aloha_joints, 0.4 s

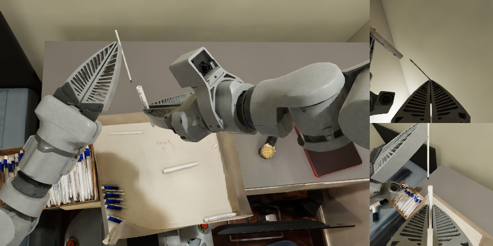R joints 36 -45 -116 -96 121 -48 -4, 610 -30 322, 36 47 -80, 66 -74 -14, 8. L joints 21 56 99 -98 118 50 -14, 673 32 438, 71 -58 40, 63 78 1, 0. Camera 372 27 881, 34 -19 -92, -14 -98 15
[0.360, 0.971, 1.724, -1.705, 2.057, 0.877, -0.240, 0.00, 0.631, -0.783, -2.027, -1.673, 2.118, -0.840, -0.061, 0.07]

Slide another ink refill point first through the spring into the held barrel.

[0.374, 0.945, 1.715, -1.688, 2.071, 0.904, -0.258, 0.00, 0.631, -0.783, -2.027, -1.673, 2.118, -0.840, -0.061, 0.04]
